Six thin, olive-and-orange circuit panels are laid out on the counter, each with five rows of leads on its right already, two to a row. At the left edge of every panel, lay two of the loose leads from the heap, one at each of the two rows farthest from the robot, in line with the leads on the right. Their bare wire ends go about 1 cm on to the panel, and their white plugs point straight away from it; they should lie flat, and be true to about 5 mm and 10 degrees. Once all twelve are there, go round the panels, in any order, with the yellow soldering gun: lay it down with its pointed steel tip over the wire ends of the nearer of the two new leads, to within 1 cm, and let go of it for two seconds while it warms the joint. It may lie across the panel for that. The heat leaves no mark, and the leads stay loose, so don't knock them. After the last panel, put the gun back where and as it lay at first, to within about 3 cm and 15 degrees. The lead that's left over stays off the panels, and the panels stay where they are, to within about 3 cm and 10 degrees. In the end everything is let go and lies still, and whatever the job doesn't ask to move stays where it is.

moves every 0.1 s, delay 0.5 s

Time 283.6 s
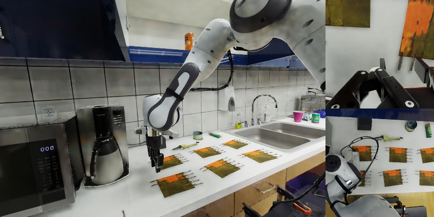C508 R486588401499600501546501411049e567451354

R523500541
R522501541
R521502542499501499500
R520504542
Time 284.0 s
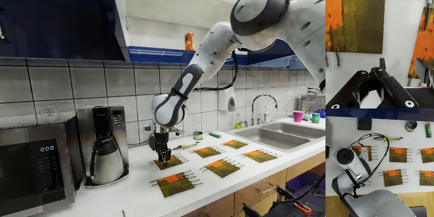C508 R495588412499600500547501412049e571451358

R520505543
R520506543
R520506544
R520506544
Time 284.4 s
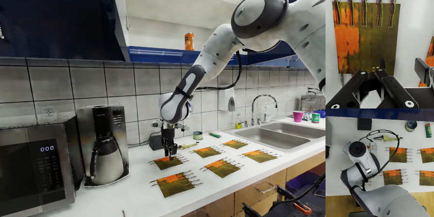C508 R503587423499600501546501411049e574451361

R519506544
R519506544
R519506544
R519506544
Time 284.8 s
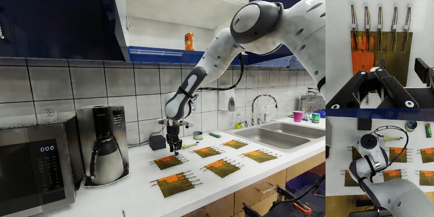C508 R511586435500600501546501411049e577453364

R520506544
R520506545
R520506545
R519507546499501500500
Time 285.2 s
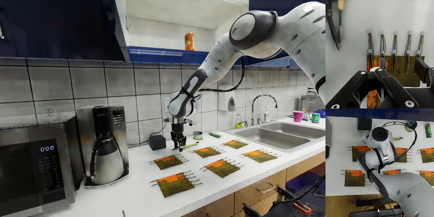C508 R518586447500600501546501411049e580456369

R519507546
R518507544
R511507534
R509507530
